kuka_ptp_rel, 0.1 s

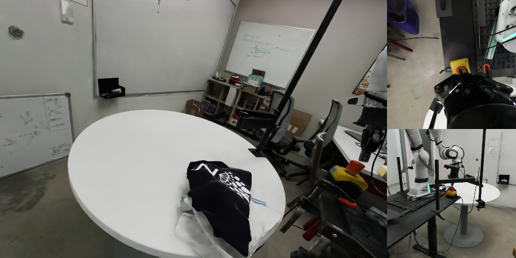R joints -34 -17 -29 -167 -32 138 -28, 114 -257 121, -27 5 -96, 10 99 2, 0. Camera 378 452 274, 43 -80 -41, -79 -56 26

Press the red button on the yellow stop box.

PTP_REL {A1 0.04, A2 0.64, A3 -0.07, A4 -0.02, A5 -0.02, A6 0.63, A7 0.06}
GRIP(0.2)
